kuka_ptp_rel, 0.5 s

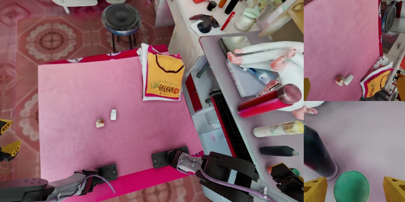R joints -131 94 98 -77 -56 -69, -112 -525 297, 52 -67 -53, -80 -60 -1, 60. L joints 66 100 88 -84 49 3, 235 408 204, 66 -37 -65, 61 -25 75, 93. Camera 87 -19 776, 29 -17 -94, -22 -97 11

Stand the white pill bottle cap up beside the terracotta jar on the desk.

R: PTP_REL {A1 -4.75, A2 -7.67, A3 -1.42, A4 -6.24, A5 4.64, A6 -2.24}
